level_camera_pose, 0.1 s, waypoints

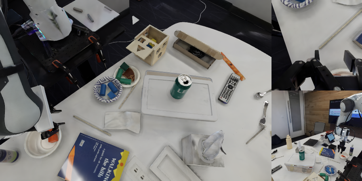R -302 584 170, 25 91 33, 36 23 -90, 49. Camera 728, 1 89 45, 100 -1 0
R424646292525591533536523410049

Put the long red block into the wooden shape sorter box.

R407651280526590535536525410049
